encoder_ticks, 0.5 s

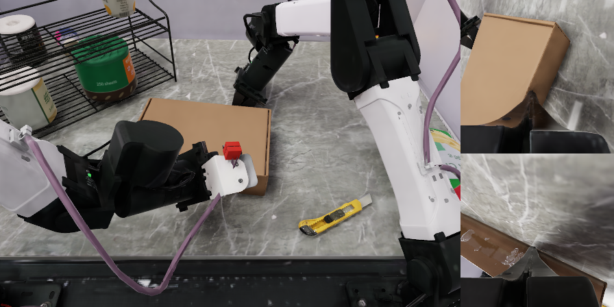R joints 20 147 121 -61 -32 33, 411 -44 11, -12 52 -85, -24 -84 -49, 0. L joints -67 88 25 36 -14 32, 199 -9 66, 56 -70 -43, -78 -28 -56, 0. Camera -148 -18 495, 68 -4 -73, -2 -100 3
2274,3718,3428,1356,1684,2425,0,1289,3045,2327,2460,1892,2411,0

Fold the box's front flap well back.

2287,3664,3370,1372,1671,2432,0,1298,3053,2308,2489,1900,2427,0
